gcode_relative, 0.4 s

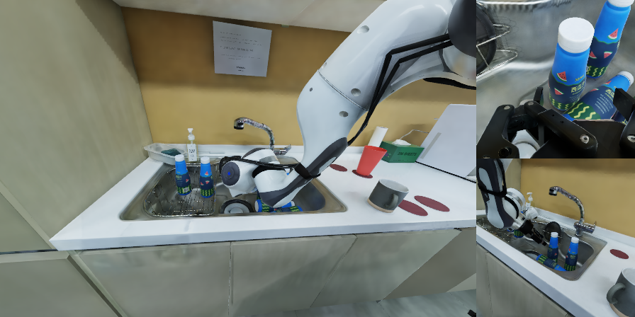R 655 183 -32, 62 -51 -60, -63 -78 1, 87. Camera 122 382 379, 89 -13 -43, -12 -99 5

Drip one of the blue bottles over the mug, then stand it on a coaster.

G91 G1 X27.5 Y-14.9 Z-24.7 A0.0 B0.0 C0.0 S87.6
